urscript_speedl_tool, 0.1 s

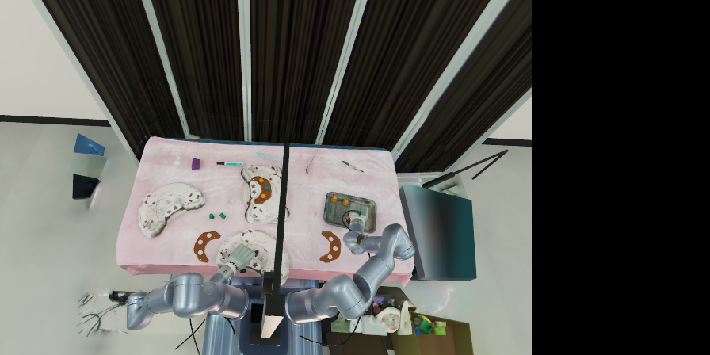R 426 1326 564, -36 93 11, 32 0 95, 17, tips -19 97 114, -36 116 137, -40 79 98, -50 82 79, -68 78 74. L -39 1342 354, 27 96 -4, 60 -14 79, 70, tips -8 78 130, 5 139 142, 15 78 86, 28 81 72, 46 79 68. Camera 1382, 2 86 51, 100 -3 0

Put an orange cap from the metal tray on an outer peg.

speedl(in_tool([0.118, -0.085, 0.044, 0.22, 0.04, -0.50]), a=5) # right
rq_move(234) # right
set_thumb([0.000, 0.000, 0.000]) # right
set_index([0.000, 0.000, 0.000]) # right
set_middle([0.000, 0.000, 0.000]) # right
set_ring([0.000, 0.000, 0.000]) # right
set_little([0.000, 0.000, 0.000]) # right
speedl(in_tool([0.000, 0.000, 0.000, 0.00, 0.00, 0.00]), a=5) # left
rq_move(135) # left
set_thumb([0.000, 0.000, 0.000]) # left
set_index([0.000, 0.000, 0.000]) # left
set_middle([0.000, 0.000, 0.000]) # left
set_ring([0.000, 0.000, 0.000]) # left
set_little([0.000, 0.000, 0.000]) # left
